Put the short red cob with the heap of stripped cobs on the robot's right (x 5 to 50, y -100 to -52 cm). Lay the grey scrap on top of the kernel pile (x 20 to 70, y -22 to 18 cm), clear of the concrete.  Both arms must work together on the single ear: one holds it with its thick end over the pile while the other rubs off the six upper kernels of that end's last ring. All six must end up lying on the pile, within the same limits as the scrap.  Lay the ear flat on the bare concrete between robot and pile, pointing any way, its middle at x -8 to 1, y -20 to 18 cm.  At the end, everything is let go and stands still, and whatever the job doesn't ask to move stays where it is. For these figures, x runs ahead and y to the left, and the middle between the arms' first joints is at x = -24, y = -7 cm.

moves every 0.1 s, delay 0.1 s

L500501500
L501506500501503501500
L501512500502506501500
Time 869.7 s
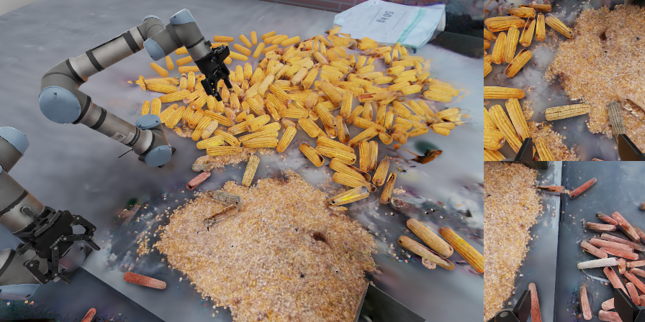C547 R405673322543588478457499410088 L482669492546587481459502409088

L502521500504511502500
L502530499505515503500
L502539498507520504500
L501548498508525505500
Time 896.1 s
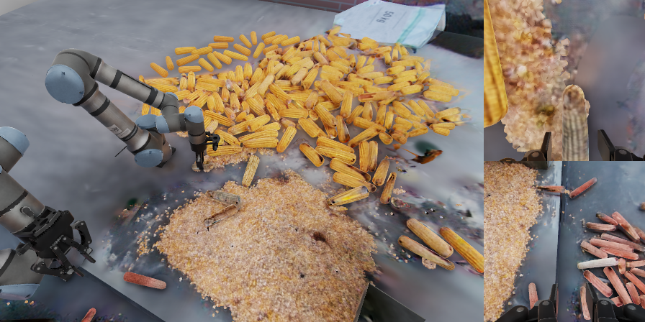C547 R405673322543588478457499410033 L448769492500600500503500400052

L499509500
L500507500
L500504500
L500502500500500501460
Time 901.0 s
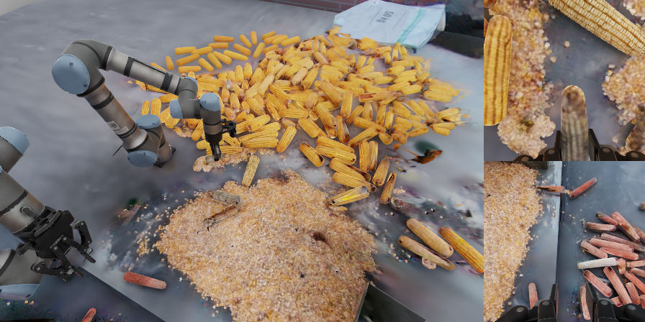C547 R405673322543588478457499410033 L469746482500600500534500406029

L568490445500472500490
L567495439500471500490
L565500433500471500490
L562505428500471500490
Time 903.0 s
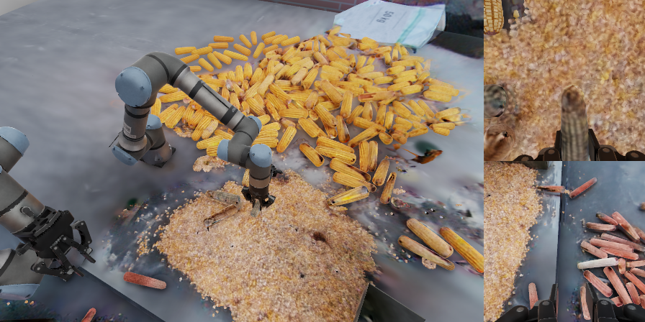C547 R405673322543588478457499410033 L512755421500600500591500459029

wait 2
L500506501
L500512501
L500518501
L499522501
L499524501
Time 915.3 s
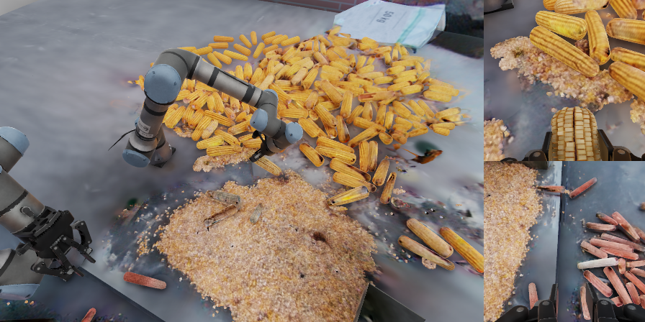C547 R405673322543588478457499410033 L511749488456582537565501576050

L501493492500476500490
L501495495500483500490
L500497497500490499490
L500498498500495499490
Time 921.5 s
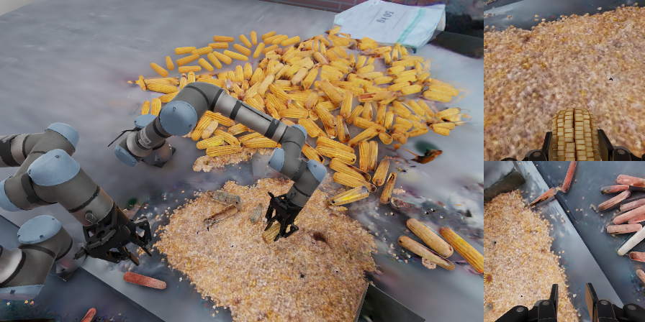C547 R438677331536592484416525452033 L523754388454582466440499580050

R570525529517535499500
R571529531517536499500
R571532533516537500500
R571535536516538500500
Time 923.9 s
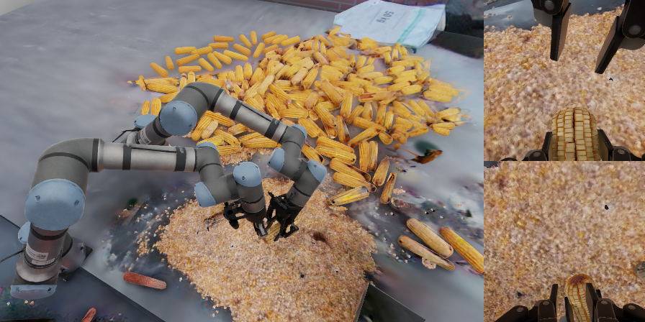C547 R513739381515599495470510595033 L523754388454582466440499580050

R508516512501508501500
R505510508501505501500
R503506505500503500500
R501503502
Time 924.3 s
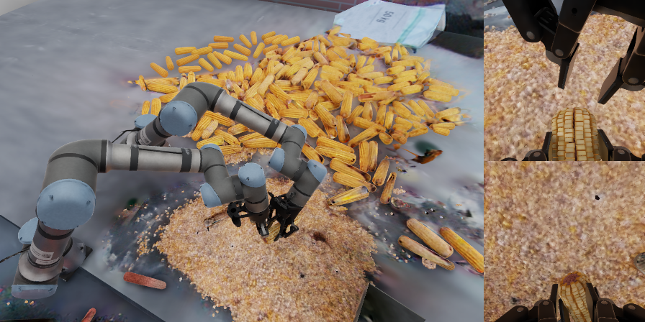C547 R515743384514599495477508597033 L523754388454582466440499580050

R500502501
hold
hold
hold
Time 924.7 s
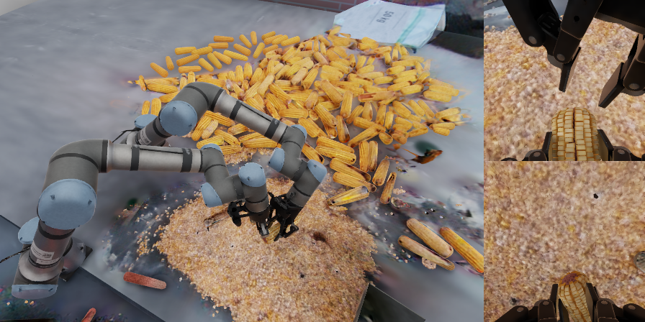C547 R515744385514599495478508597033 L523754388454582466440499580050

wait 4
R500505502
R500511504501500501500
R500511504
R499515506
R499516506
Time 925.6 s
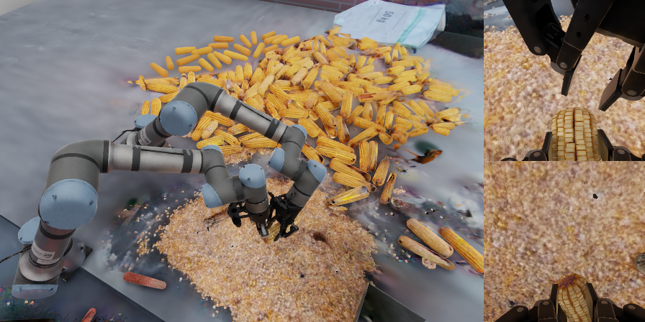C547 R515746385513599495478508597033 L523754388454582466440499580050

R499515506
R500514505
R500513505
R501511504
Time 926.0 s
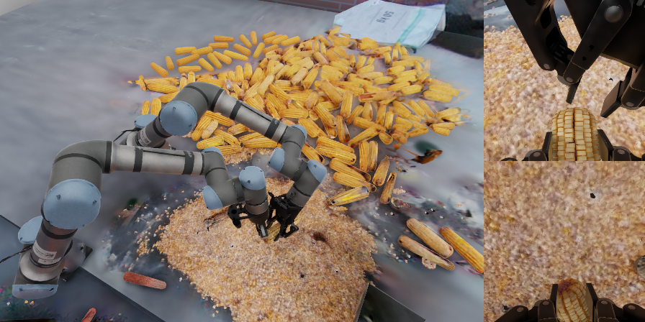C547 R515749386513599495478508597033 L523754388454582466440499580050

R501509504
R501506503
R501504502
R500502502
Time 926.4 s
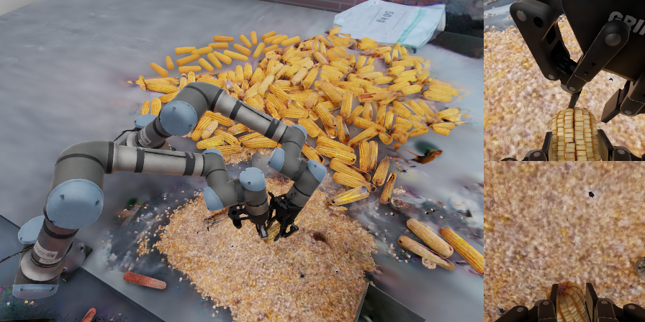C547 R515752387513599495478508597033 L523754388454582466440499580050

R499501503
R498501504
R498500505
R497500505
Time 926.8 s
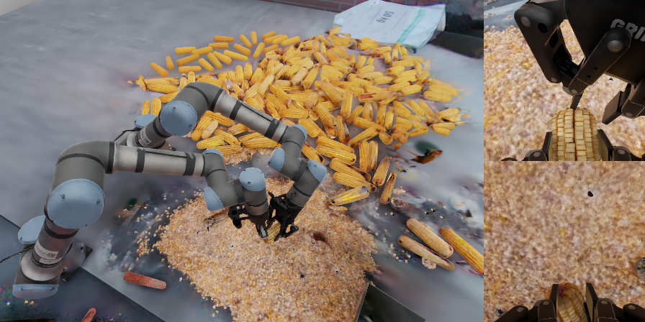C547 R515752388513599495478508597034 L523754388454582466440499580050

R497499506
R496499506
R495498507
R495498508
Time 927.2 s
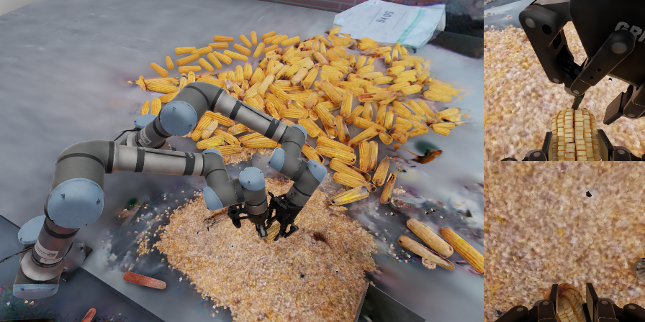C547 R514753388513599495478508597034 L523754388453582466440499580050

R494498508
R493496507
R492494506
R493494504499499499500 L501499498
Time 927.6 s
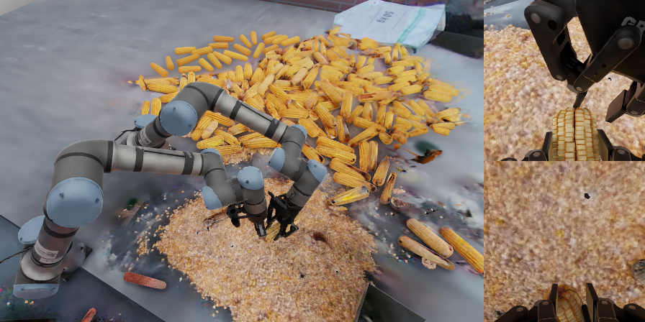C547 R514752389513599495479508597034 L523754389453582467440499580050

R495495503497498498500 L501499498
R498496501495498496500 L500499498
R501495495494498495500
R501495496494498495500
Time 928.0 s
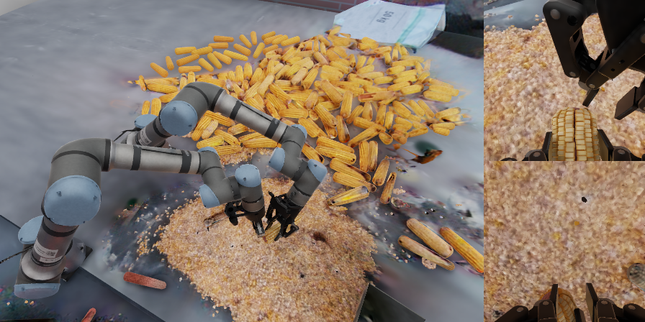C547 R512752390514599493478510597034 L523754388454582466440499580050

R502496496494498495500
R502496496494498495500
R503497496494498495500
R503497496493498495500
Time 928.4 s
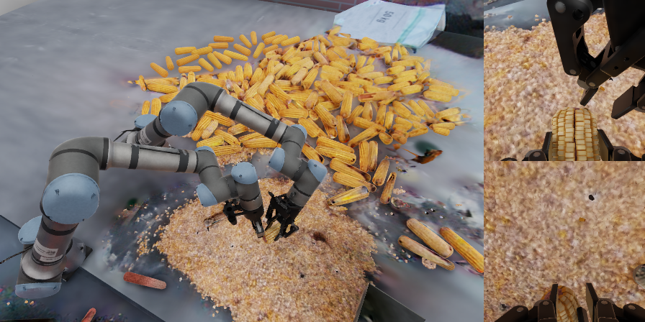C547 R513752389518598488477516596034 L523754388454582466440499580050

R503497496493498495500
R503497496493498495500
R503497496493498495500
R503497496494498495500
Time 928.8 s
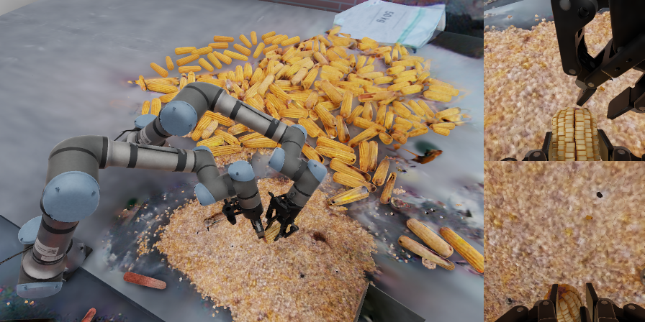C547 R513752388522596483476522594034 L523754388454582466440499580050

R503497497495499497500
R502497498497499498500
R501497498
R501497499
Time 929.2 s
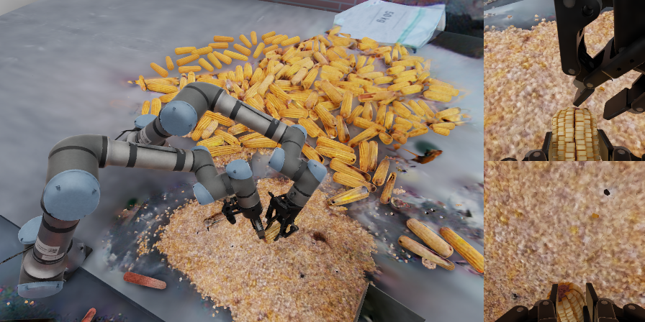C547 R514752388525595479475527593034 L523754388454582466440499580050

R500497499
R500497499
R500497500
hold
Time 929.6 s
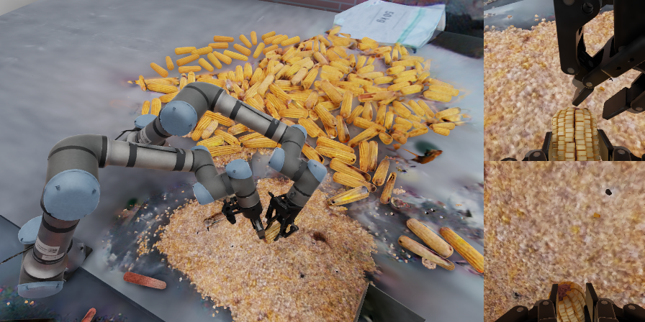C547 R514751387526594479475528593034 L523754388454582466440499580050

hold
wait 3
R501503502498501499500
R502506505497502498500
R503508504497502498500
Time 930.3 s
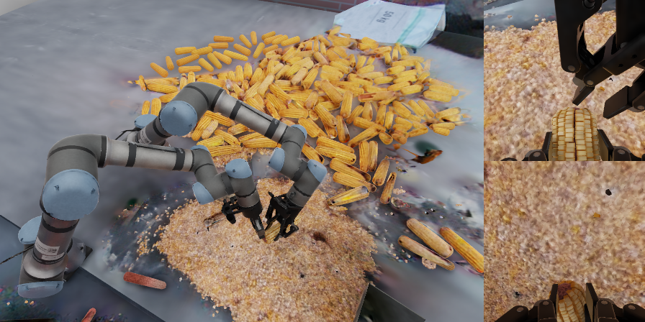C547 R514751387526594478475528593034 L523754388454582466440499580050

R503510504497502498500
R502509502
R501506501
R500505502
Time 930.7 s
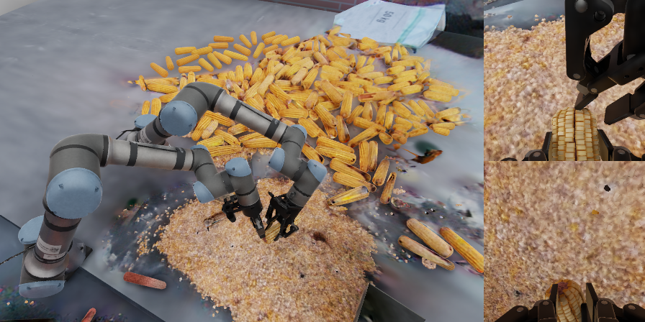C547 R515752388527593476477531592034 L523754388454582466440499580050

R499505502
R499504503
R498504504
R498504504
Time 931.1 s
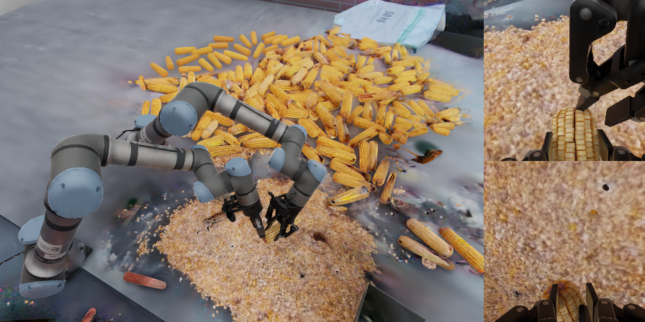C547 R515753389527593475478531592034 L523754388454582466440499580050

R497504505
R496504506
R496504506
R495503507
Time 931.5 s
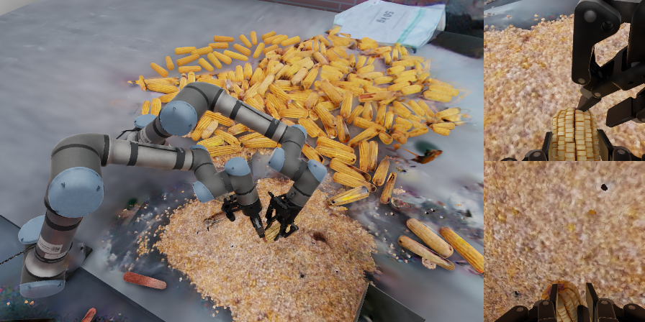C547 R514753389528593475478532592034 L523754388454582466440499580050

R494503507
R493502507
R491500506 L501499498
R492499504498498500500 L502499498
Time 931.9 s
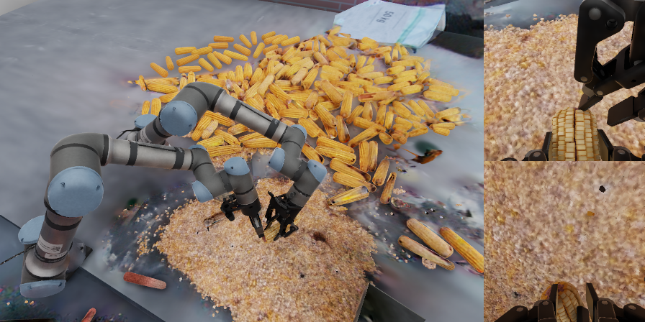C547 R514753390528593474478532592034 L523754389453582467440499580050

R492498502494497498500 L501499498
R495499500492496497500 L501499498
R499496495490496495500
R501497495490496495500
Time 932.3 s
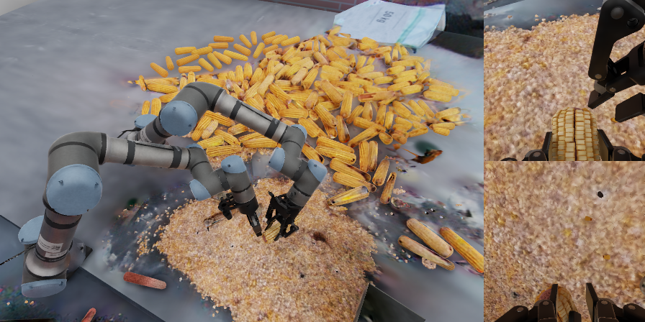C547 R512753391529591472477536591034 L523754388454582466440499580050

R502498495490496495500
R502498496490496495500
R502498496491496496500
R502499497491496496500
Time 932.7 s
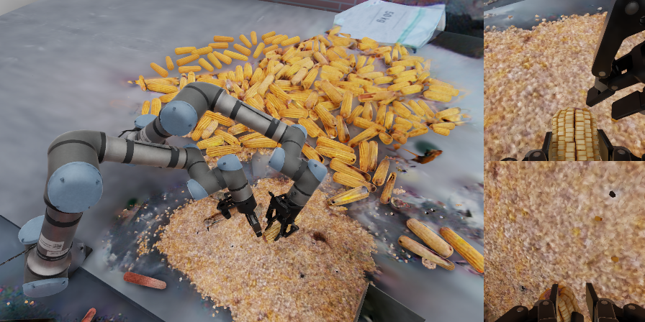C547 R512753390534587465475544586034 L523754388454582466440499580050

R502499496491496496500
R502499496491496495500
R502500496491496495500
R502501496490496495500
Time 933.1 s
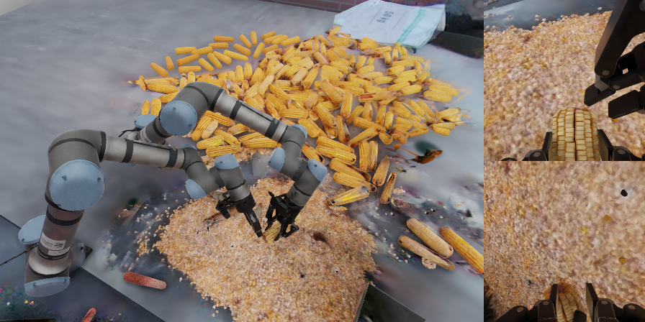C547 R513752389538583460474551582034 L523754388454582466440499580050

R502501496492497496500
R501501497494498497500
R501501498496499499500
hold
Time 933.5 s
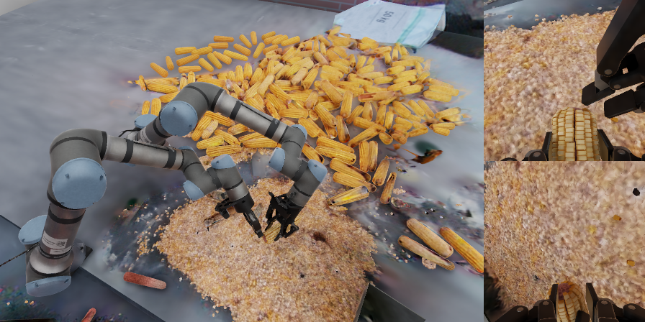C547 R513752388542579455474558578034 L523754388454582466440499580050

hold
hold
hold
hold
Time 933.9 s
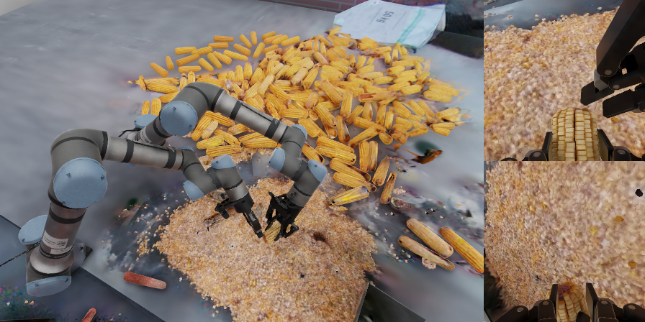C547 R513752388542578454474559577034 L523754388454582466440499580050

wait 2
R501503502501500501500
R503506503502500502500
R504507503502500502500
R504507501
R503505500
R502504499
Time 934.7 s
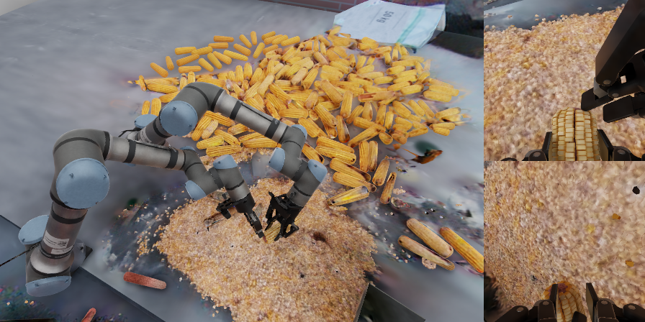C547 R514754389541579455473558577034 L523754388454582466440499580050

R501503500
R500503501
R499503503
R499503504
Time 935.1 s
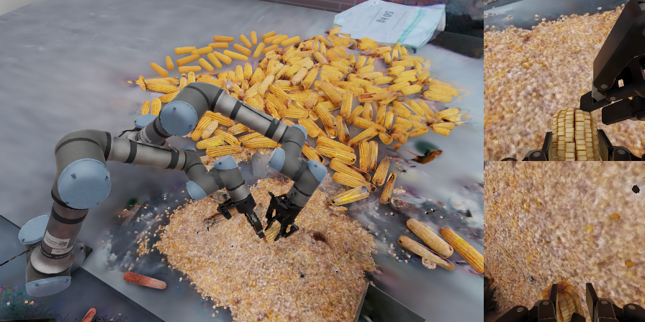C547 R514755389541580455473557577034 L523754388454582466440499580050

R498504504
R497504505
R497504505
R496505506
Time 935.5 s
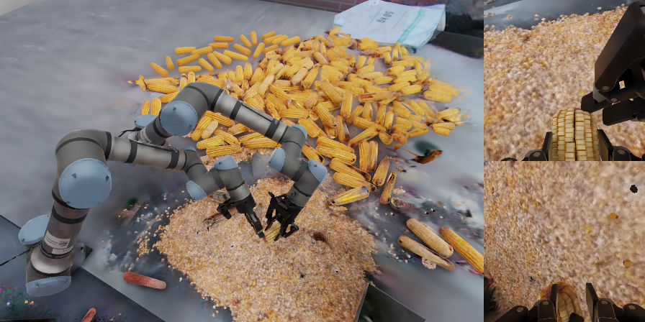C547 R514755389541580455473557577034 L523754388454582466440499580050

R495505506
R495505507
R492503506
R491502506 L501499498
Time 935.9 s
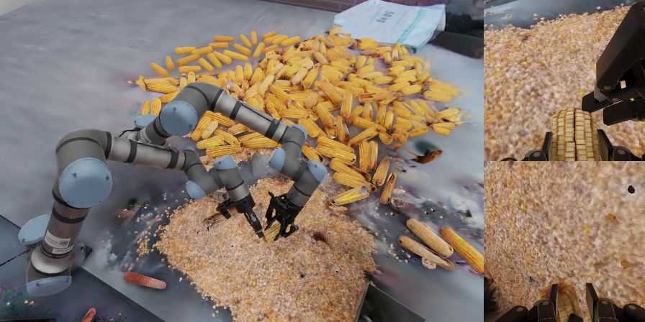C547 R514756390541579455474558577034 L523754389453582466440499580050

R492497503504497504500 L500498498
R494492499507494507500
R499487492511491511500
R503485489513488514500
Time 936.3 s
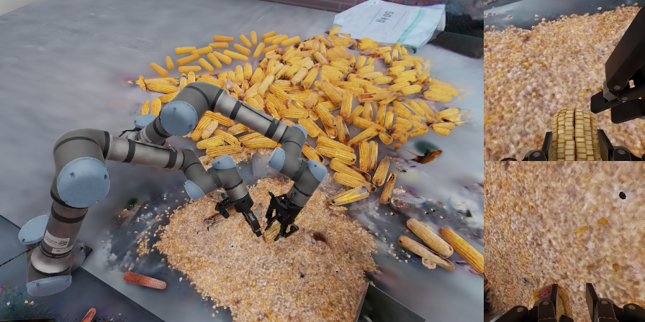C547 R512756391539582458470555578034 L523754388454582466440499580050

R504486490512489513500
R505485489513488514500
R506484488514488515500
R505486490512490512500
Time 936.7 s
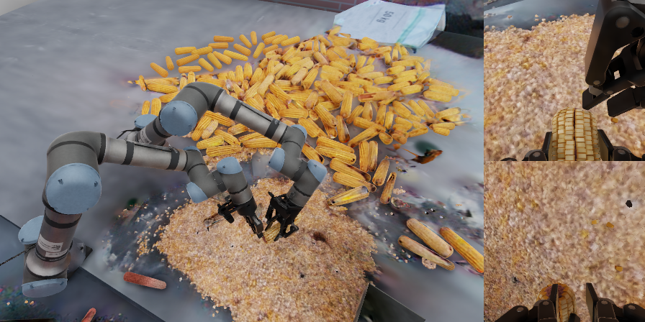C547 R512753388533590470457542580034 L523754388454582466440499580050

R506484489513489514500
R506484488513488515500
R505487490511489513500
R506487489512488514500
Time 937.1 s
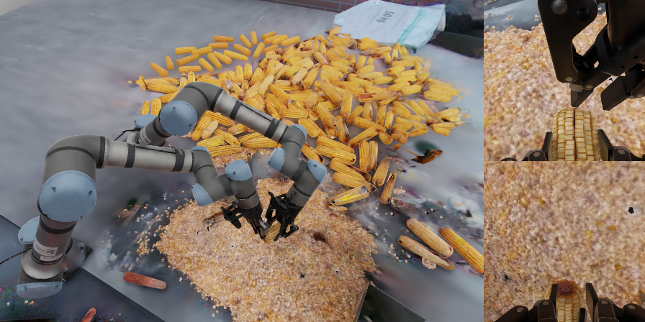C547 R514750386524596483445528579034 L523754388454582466440499580050

R506486488513488515500
R505488490512490513500
R503491492509493509500
R502495495506496505500
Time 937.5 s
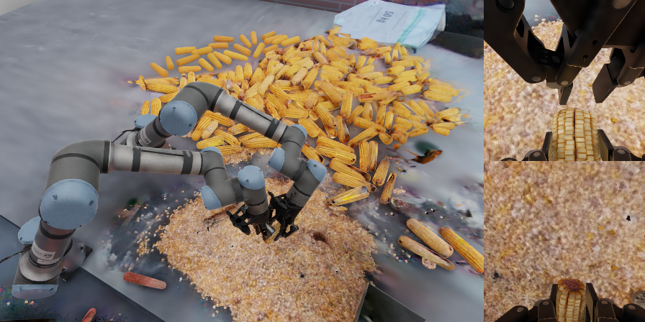C547 R515747384513599494435513575034 L523754388454582466440499580050

R501497497503498503500
R501499498
hold
hold
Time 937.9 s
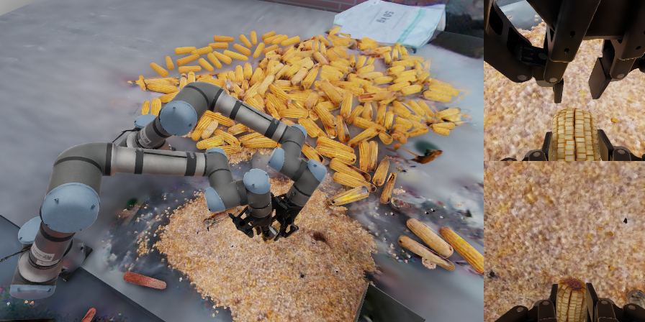C547 R516746383510599498433508573034 L523754388454582466440499580050

hold
hold
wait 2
R502505498501500497500
R504510497502500494500
